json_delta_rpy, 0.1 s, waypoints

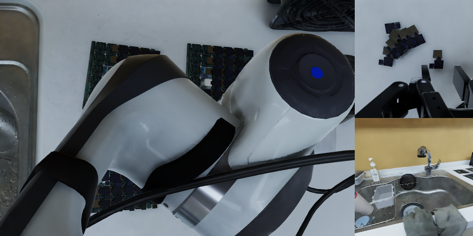R 561 -350 32, 0 0 -100, 77 64 0, 32. Camera 453 -208 699, 23 -13 -97, -3 -99 12

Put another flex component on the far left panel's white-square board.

{"arm": {"position": {"x": -2.5, "y": 0.3, "z": -14.2}, "rotation": {"roll": -0.2, "pitch": -0.2, "yaw": 0.5}}}
